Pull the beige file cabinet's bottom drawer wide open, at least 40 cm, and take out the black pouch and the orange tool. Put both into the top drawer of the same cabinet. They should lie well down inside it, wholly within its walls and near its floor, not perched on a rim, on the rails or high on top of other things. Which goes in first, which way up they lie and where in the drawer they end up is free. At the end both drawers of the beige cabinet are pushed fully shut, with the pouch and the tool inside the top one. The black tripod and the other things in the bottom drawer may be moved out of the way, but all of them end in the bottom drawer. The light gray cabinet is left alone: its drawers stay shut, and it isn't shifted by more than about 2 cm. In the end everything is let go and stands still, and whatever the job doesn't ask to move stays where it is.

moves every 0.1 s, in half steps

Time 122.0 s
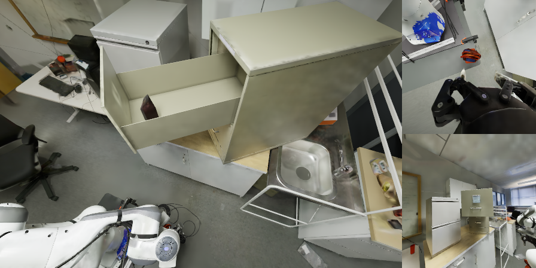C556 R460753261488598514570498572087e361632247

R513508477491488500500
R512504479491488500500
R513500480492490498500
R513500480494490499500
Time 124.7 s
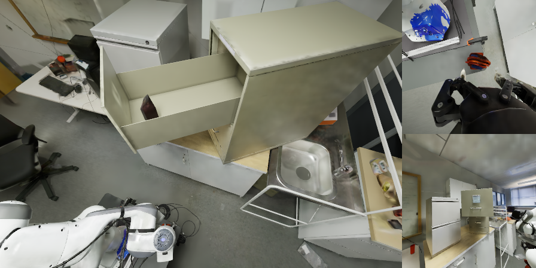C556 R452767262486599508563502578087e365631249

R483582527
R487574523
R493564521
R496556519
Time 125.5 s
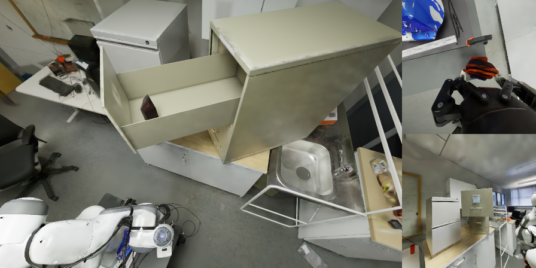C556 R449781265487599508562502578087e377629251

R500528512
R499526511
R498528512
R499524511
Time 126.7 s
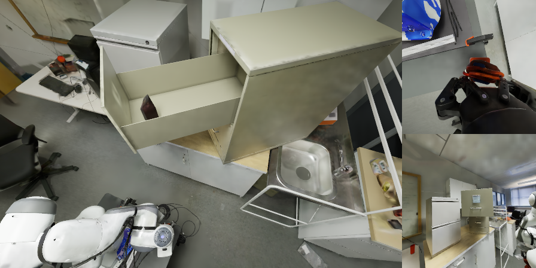C556 R448785266487599509563501578069e382629251

R501506507501500498460
R501506507
R501506507
R501506507
R501506507
R501506507
R501506507
R501506507
R501506507
R501506507
R501506507
R501506507
R501506507
R501506507
R501506507
R501506507
R501506507
R501506507
R501486507
R501466507
R503426515501502498490
R505388524504506497490
R513348535505512496490
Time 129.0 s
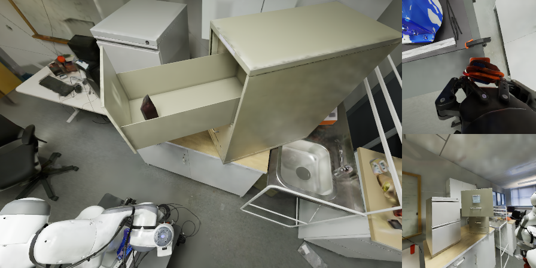C556 R448780268485598511563501578069e376629250

R520324539505516491490
R515356527503514490490
R510356526503516490490
R507352529504520493490
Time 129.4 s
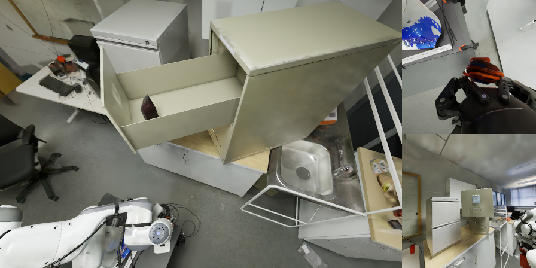C556 R451762273489598515566496575069e358633246

R509336537504522493490
R516322541505522491490
R511358529504516493490
R508358530503516495490
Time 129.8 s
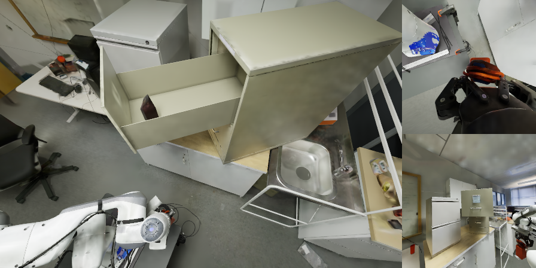C556 R453743278494598519571491570069e346638244

R506352533503516495490
R510334540503518495490
R514318545504518493490
R507358532501514494490
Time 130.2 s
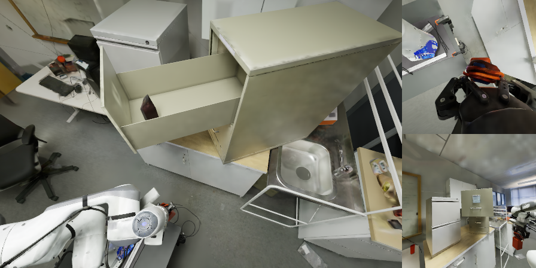C556 R455725284498598522574487566069e341641243

R506356531502512492490
R505352532501514494490
R506334538502514492490
R504362530501512494490
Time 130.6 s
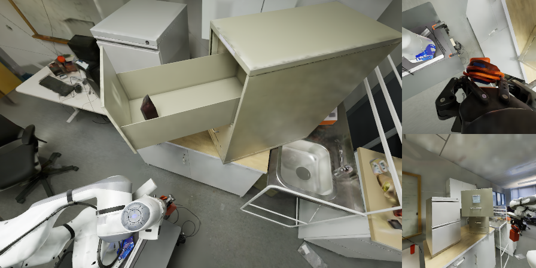C556 R457708289503597523575482564069e339642243

R504356530502512492490
R503350531500512491490
R506332535501512489490
R502362529499510493490
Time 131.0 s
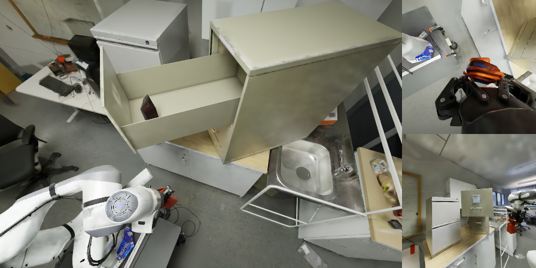C556 R459691293509596525575477562069e339642243

R504358530500510491490
R507352532500512491490
R513334537500514488490
R516320541500514488490
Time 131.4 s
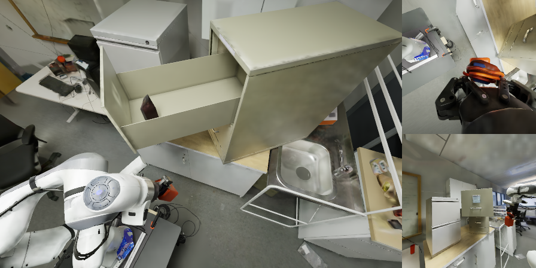C556 R460673297516595525574471561069e340641244

R511360529499512493490e539476513
R514358528500514491490e543474513
R517354528499516490490
R520334530499518486490
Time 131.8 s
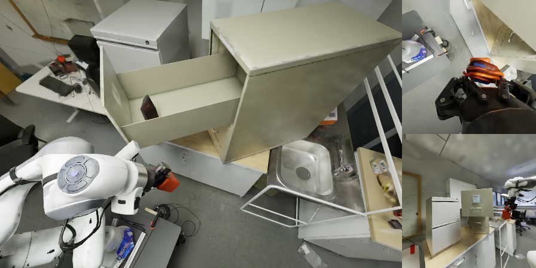C556 R463656303522594527574466558069e345638245

R520320530500520484490
R515360518498518487490
R517360519500518488490
R520356522501520487490
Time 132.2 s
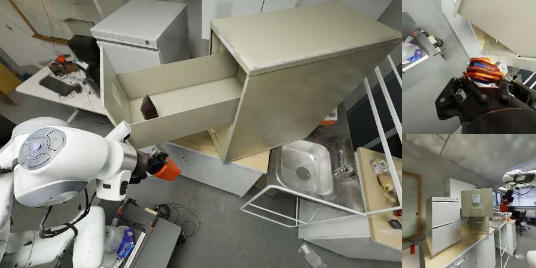C556 R464638308530591528573459554069e350635248

R520338534503522486490
R518326545506522485490
R516326557512520486490
R514330565516520488490
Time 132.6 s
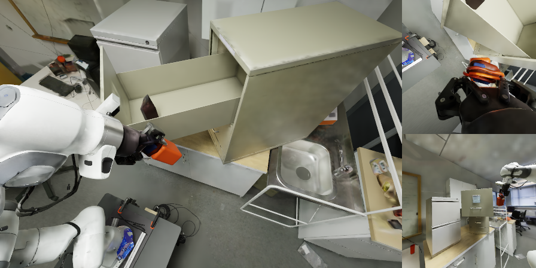C556 R466618316538587531573452548069e359632251

R511340579520516493490
R506348592524512495490
R502370595524506498490
R499390591525502500490
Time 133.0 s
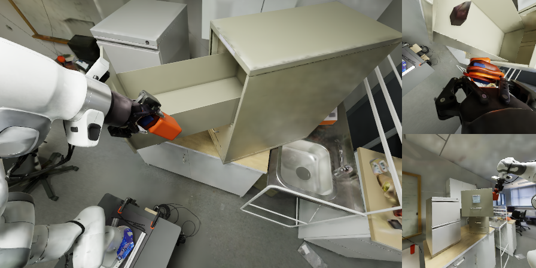C556 R465601330541583538572445542069e370629257

R496406585524500502490
R497426554519502504490
R495438559516500504490
R490446568516498504490
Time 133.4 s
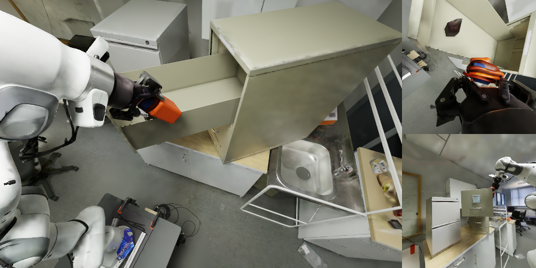C556 R466595341538581545571444541069e380629261

R486448582517494503490
R486462591516492504490
R489474593513492505490
R493480590511494504490
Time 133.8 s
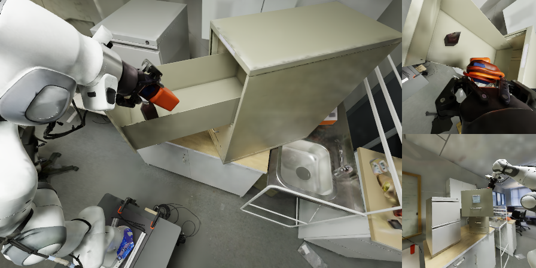C556 R463595354531581550570445545069e387629265

R499494584509498505490
R503504580506502506490
R506510575504504505490
R508520564501512507490
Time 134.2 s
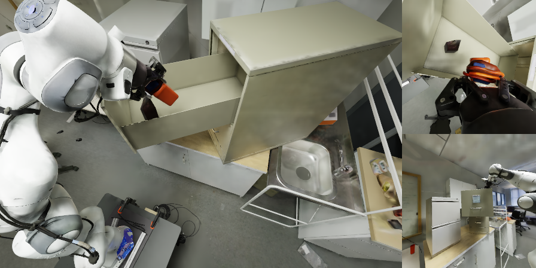C556 R462603367524583550571450550069e392630269

R508528555499518511490
R509530546499520511490
R507538532494526515490
R505548519490534517490
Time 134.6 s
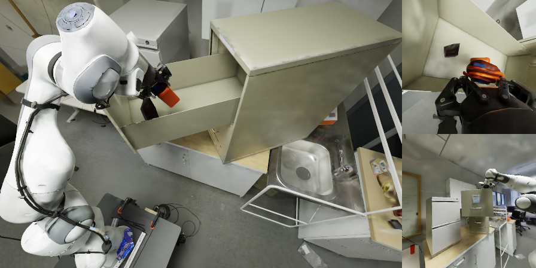C556 R462613375520588544577458548069e397632273

R503540506489532515490
R498544495488534516490
R495550484485538519490
R494534478488534514490
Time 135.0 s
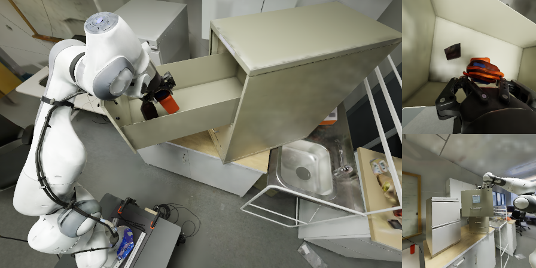C556 R462625377515593534587471541069e399633276

R488538473484532516490
R479544468483532518490
R483526470486528513490
R476524468486524513490
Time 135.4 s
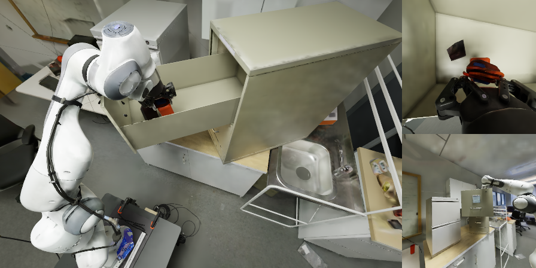C556 R459635375508597524592484535069e400633277

R473520466488522514490
R475512467490520510490
R474508469491518511490
R472504473494516510490
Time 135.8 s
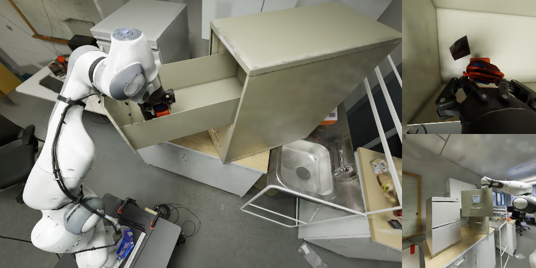C556 R457641372503599517595492531069e400634277

R470500472494514510490
R476494473496514507490
R482490471497514505490
R480492470497512505490
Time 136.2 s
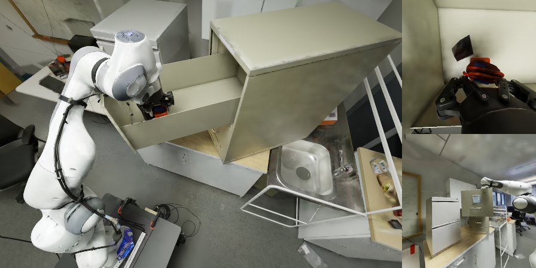C556 R455642372500599515595496530069e400634277

R476496468496512507490
R475500467495512509490
R475504467493512508490
R473506466493512508490
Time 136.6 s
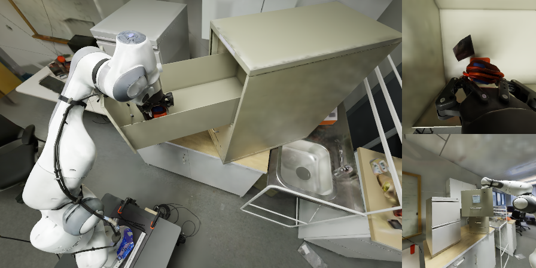C556 R454643372498599515596498529069e400633277

R475506467493512508490
R476506468493512508490
R478504469493510505519
R480504470493510505519
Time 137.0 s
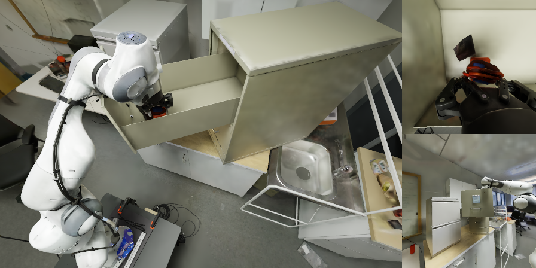C556 R453643371497599515596499528072e400633276

R480504470493510505519
R484502471494510503512
R491498475495510502500
R496496482497506501500
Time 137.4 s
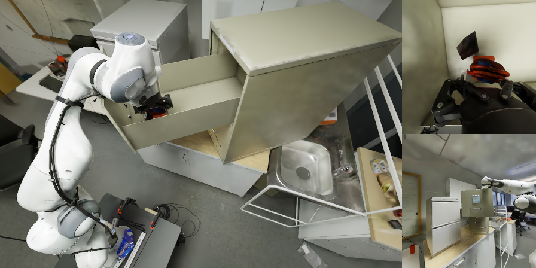C556 R451644369495599513597501525088e398633275

R498498487
R498498495
hold
hold
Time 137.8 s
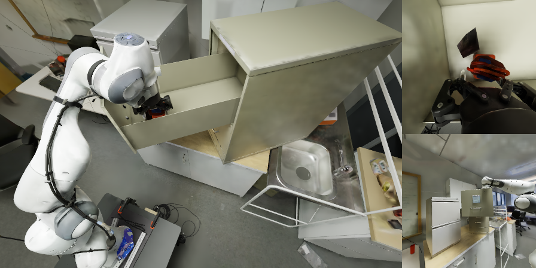C556 R451643367495599512597502524088e398632275

hold
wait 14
R511492497
R521484491
R524462486
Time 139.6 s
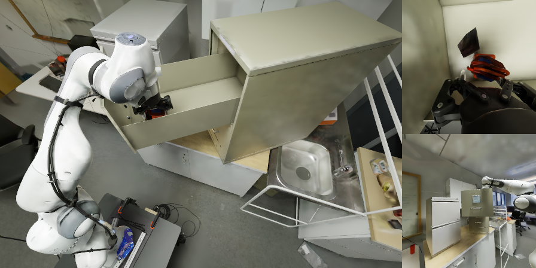C556 R451643366494599512597503524088e399633275

R526444482
R525438491507500495500
R522442506514500492500
R519442511521500491500
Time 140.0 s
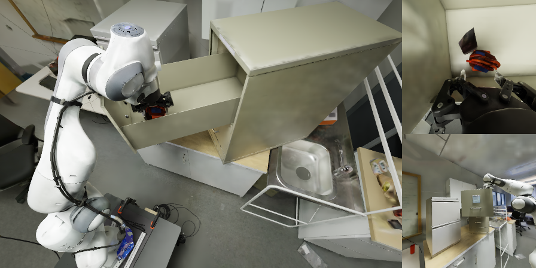C556 R453635364494599515597502525088e404635278

R514438508524500490500
R515428502527500488500
R525420493529502482500
R534410476524504470500
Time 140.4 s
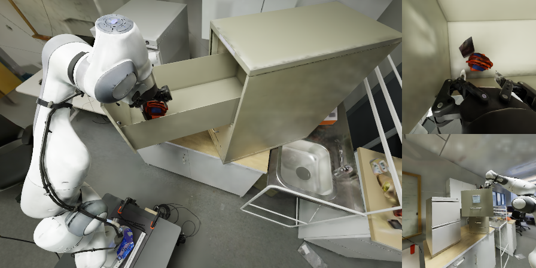C556 R453625364498596527597495524088e403634276

R544406463520504461500
R549410449510502453500
R556418437500500447500
R558430429488498443500
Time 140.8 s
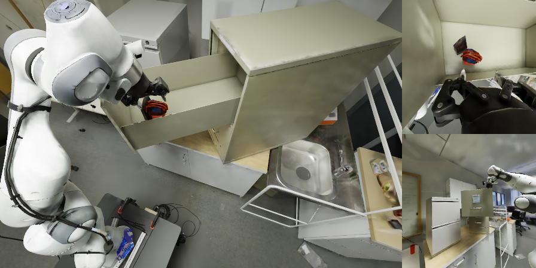C556 R458613358516594531594476523088e397632273

R558440425481496444500
R550444423475494447500
R541448422469492448500
R524450420465494453500
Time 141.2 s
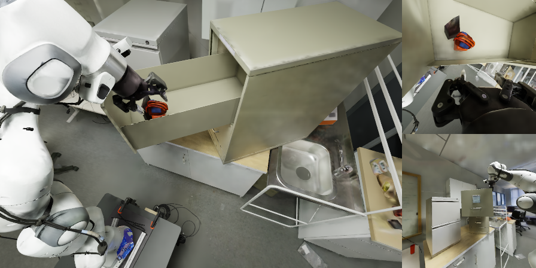C556 R464605346537590521586458528088e393631271

R510452412462496458500
R501466432469498469500
R484472431472504477460
R471476424471508479460
